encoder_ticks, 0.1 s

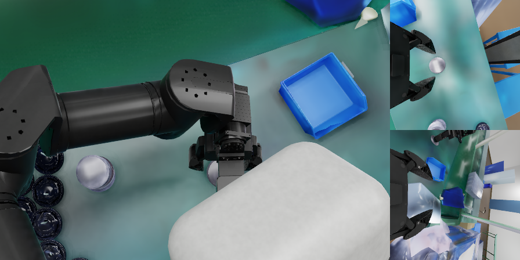R joints 33 -7 -61 -139 -1 42 78, 259 -455 216, 75 28 -60, 37 -93 1, 92. L joints -79 11 -116 -96 -13 -17 -68, 220 -33 31, -23 8 -97, 31 95 1, 75. Camera 143 50 1091, 15 -5 -99, -32 -95 0
2421,1967,1356,469,2037,2525,2936,92,1144,2178,726,953,1895,1852,1279,75

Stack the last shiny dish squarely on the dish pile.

2421,1967,1356,469,2037,2525,2936,92,1158,2173,719,968,1881,1852,1290,75
